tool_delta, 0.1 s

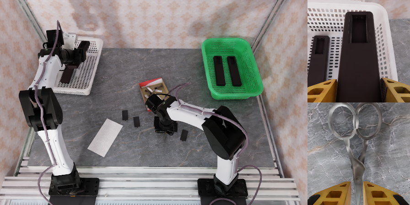R 54 950 379, -1 100 1, 100 1 -6, 10. L -362 811 719, 13 73 67, 99 -8 -11, 47. Camera 981, 0 87 49, 100 0 0

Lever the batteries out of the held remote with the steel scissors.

R494505502498497501490 L507487510506505503454
